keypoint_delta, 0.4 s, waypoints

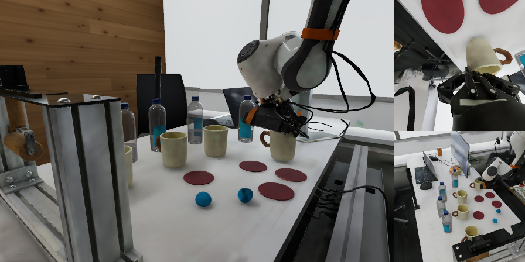R 325 195 732, 57 73 37, -54 0 84, 10. Camera 303, 0 25 97, 100 0 0

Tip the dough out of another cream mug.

R495505508488501516498501497
